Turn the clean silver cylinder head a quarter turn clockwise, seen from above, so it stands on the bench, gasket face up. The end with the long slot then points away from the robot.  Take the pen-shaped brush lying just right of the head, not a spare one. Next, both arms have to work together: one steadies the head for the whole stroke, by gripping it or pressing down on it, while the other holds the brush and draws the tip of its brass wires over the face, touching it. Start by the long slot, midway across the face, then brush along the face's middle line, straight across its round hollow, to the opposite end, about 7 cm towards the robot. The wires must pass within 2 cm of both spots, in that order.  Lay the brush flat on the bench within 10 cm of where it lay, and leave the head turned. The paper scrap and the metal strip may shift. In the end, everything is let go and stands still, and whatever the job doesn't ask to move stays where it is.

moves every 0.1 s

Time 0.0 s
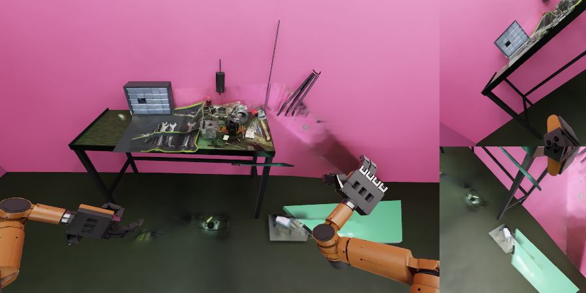C540 R632665392487571569401494488150e629635285 L374693369473540588596505527151e360639277 E500539

R494503508498498501500 L506500502497499500500
R488506517495495501500 L512500504495497499500
R476507528492490501500 L523497507492495498500
R466509536489487502500 L531495508489494498500
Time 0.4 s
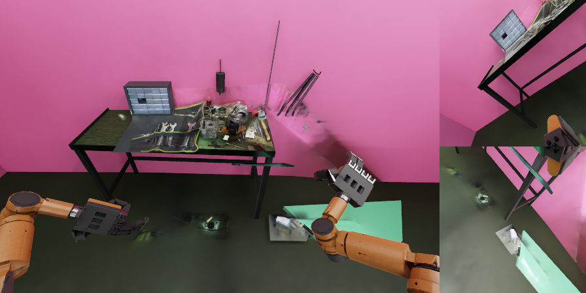C540 R624669402479578559403491477150e629634288 L381693371468550581594507533151e365639281 E500539

R460507537488485502500 L535491509489493498500
R455505537488483501500 L536490508488492498500
R451503533488482500500 L537487506488493498500e522495519
R448502529489480499500 L536484504489493498500e522494518
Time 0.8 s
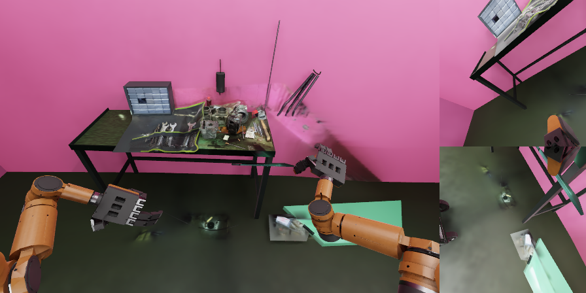C540 R603672417465587534413483454150e629630297 L397688373461566564590512542151e375637289 E500539

R447499523489478497500 L535484502490493499500
R445497519489478496500 L535483500489493498500
R442494513490475496500 L534481498490493498500
R441492507491474495500 L533480497491493499500
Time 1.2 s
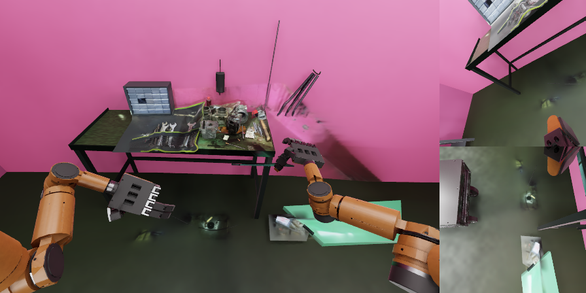C540 R577672423464593504434478428150e629626305 L411681372455576547584519550151e387634295 E500539

R445490499493473493500 L532480495491494499500
R446488493493472493500 L532479494491494498500
R451488487494472493500 L531478493491493498500
R455485482496471493500 L530477492491493499500e513493506
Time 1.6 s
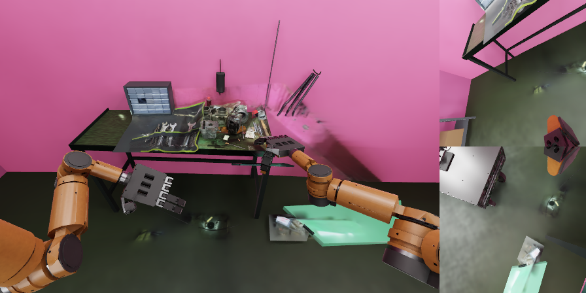C540 R554667418479596481469475408150e630619314 L425672368453583529579525556151e398630299 E500539

R461485477497471493500 L529478490492494499500e509494505
R465483474498471494500 L527479489493495499500
R473483470500470493500 L528478488492494498500
R479482467501471493500 L528477487492494498500
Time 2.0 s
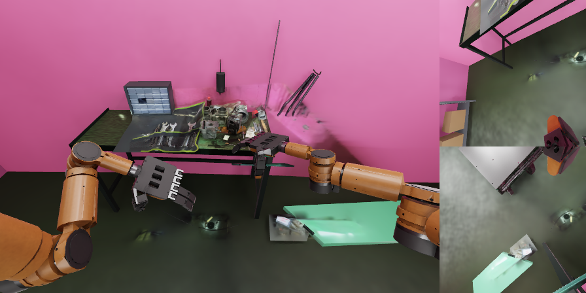C540 R539660405500596473511474404150e636607325 L437663362452587513574532560151e404627300 E500539

R485481465502470493500 L527478486492494498500e504496503
R489481463502470494500 L526478485493494499500e498498503
R495477463503470497500 L524479485494495499500
R498476461503470499500 L525478484493494498500
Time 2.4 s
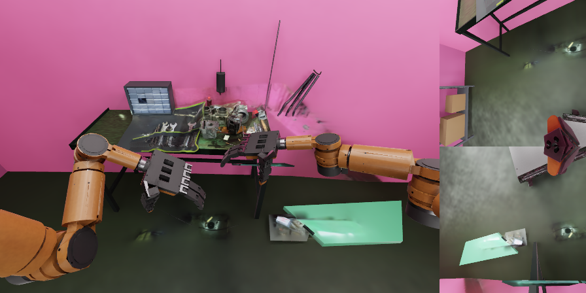C540 R534651387517597481553475419150e640594332 L449653355454589497568538563151e407624301 E500539

R501475462503472500500 L523479484493495498500e505495502
R504473464504473501500 L522480484493495498500e499498504
R505479473503480502500 L515486488496497500500
R505485483501488502500e501502499 L510491492497498500500
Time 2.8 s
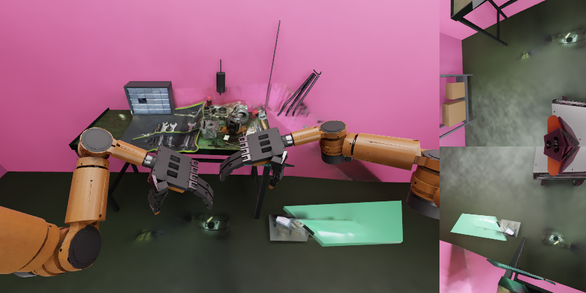C540 R535641373520598492579479442150e641589334 L457645349456589486564542564151e410623301 E500539

R503492491500494501500e499505498 L505495496e494501503
R499498499 Le491503503
hold
hold
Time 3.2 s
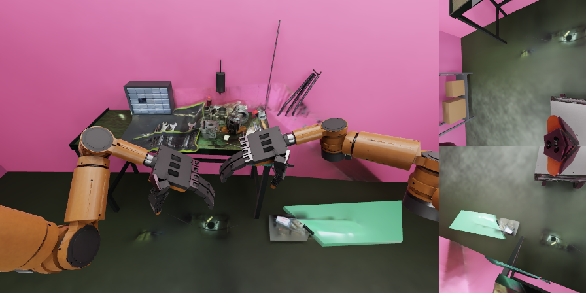C540 R536640372520598493581480444150e641590334 L457645348456588484564543564151e408623302 E500539

B505500501
B510499503
B515499505
B519498506
B521497506
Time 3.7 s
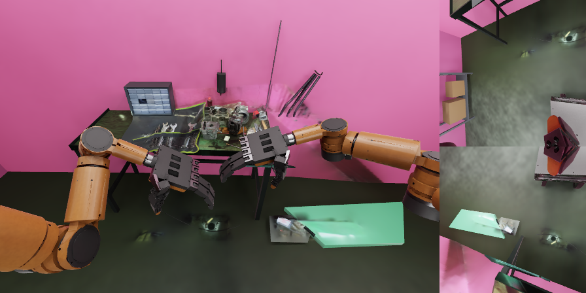C540 R536640372520598493581480444150e641590334 L457645348456588484564543564151e409623302 E500539

B521497507
B521496507
B521496507
B521496508
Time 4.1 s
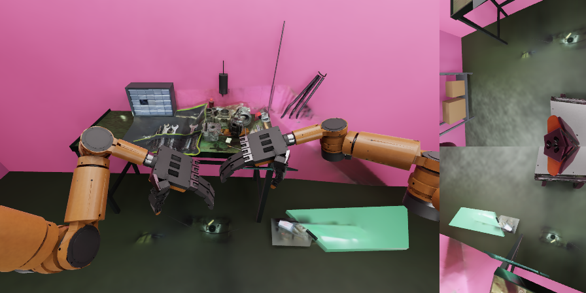C540 R536640372520598493581480444150e641590334 L457645348456588484564543564151e408623302 E500539

B521496508
B521496508
B521496508
B521496507
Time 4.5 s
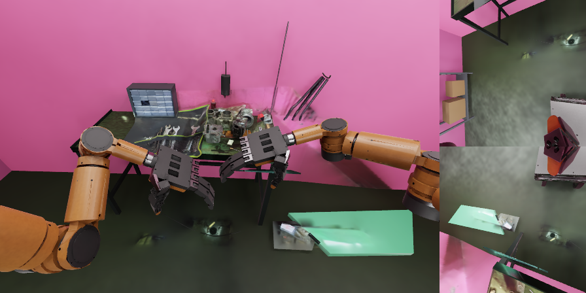C540 R536640372520598493581480444150e641590334 L457645348456588484564543564151e409623302 E500539

B521496508
B521496508
B521496507
B521496508
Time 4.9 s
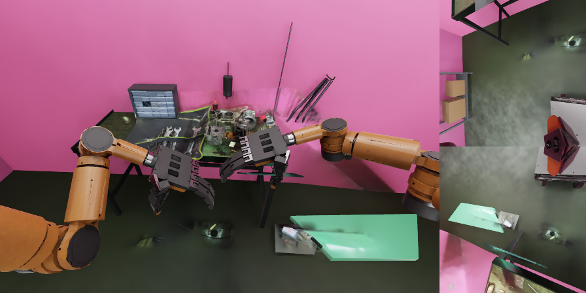C540 R536640372520598493581480444150e641590334 L457645348456588484564543564151e408623302 E500539

B521496508
B521496507
B521496508
B521496508
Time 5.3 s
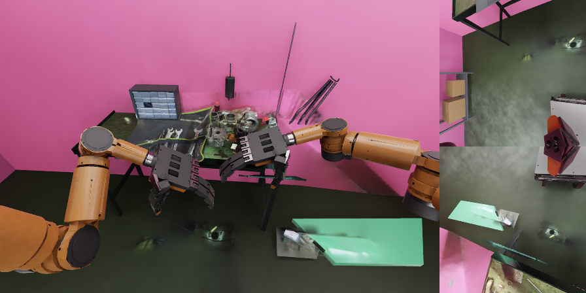C540 R536640372520598493581480444150e641590334 L457645348456588484564543564151e409623302 E500539

B521496507
B521496508
B521496508
B521496507
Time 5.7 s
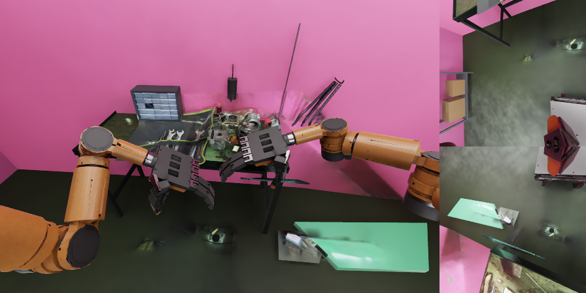C540 R536640372520598493581480444150e641590334 L457645348456588484564543564151e409623302 E500539

B521496508
B521496508
B521496507
B521496508
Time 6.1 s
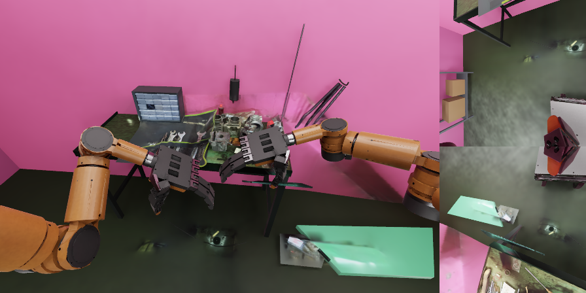C540 R536640372520598493581480444150e641590334 L457645348456588484564543564151e408623302 E500539

B521496508
B521496508
B521496508
B521496507
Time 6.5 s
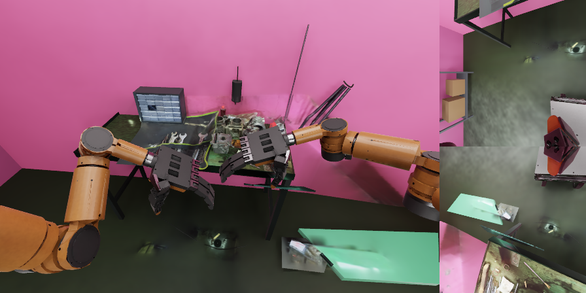C540 R536640372520598493581480444150e641590334 L457645348456588484564543564151e409623302 E500539

B521496507
B521496508
B521496508
B521496507
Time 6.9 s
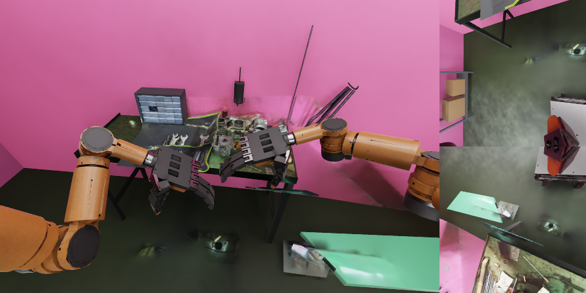C540 R536640372520598493581480444150e641590334 L457645348456588484564543564151e409623302 E500539

B521496507
B521496508
B521496508
B521496508
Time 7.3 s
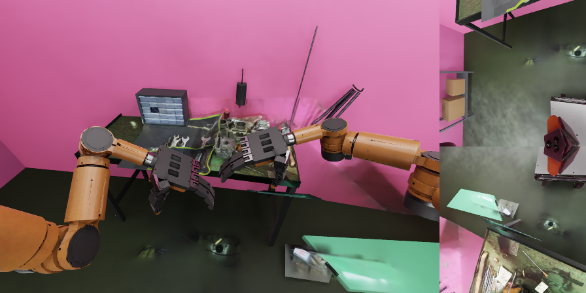C540 R536640372520598493581480444150e641590334 L457645348456588484564543564151e409623302 E500539

B521496508
B521496508
B521496508
B521496507
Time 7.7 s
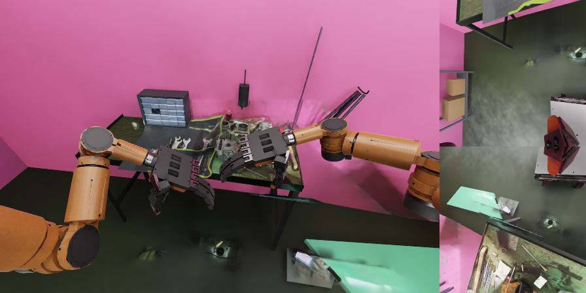C540 R536640372520598493581480444150e641590334 L457645348456588484564543564151e409623302 E500539

B521496507
B521496508
B521496508
B521496508
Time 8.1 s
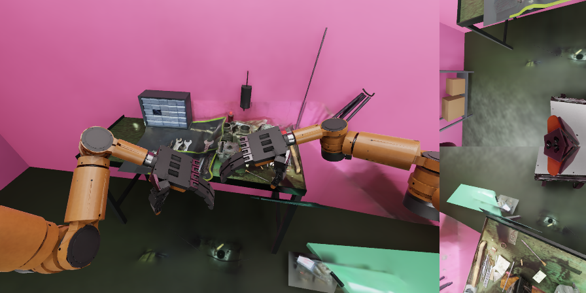C540 R536640372520598493581480444150e641590334 L457645348456588484564543564151e409623302 E500539

B521497508
B521497507
B521497507
B521497507
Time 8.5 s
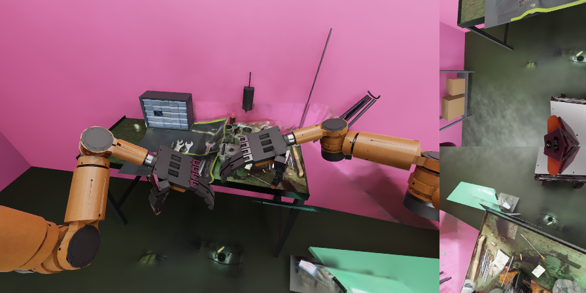C540 R536640372520598493581480444150e641590334 L457645348456588484564543564151e408623302 E500539

B521497507
B521497508
B521497508
B521498508
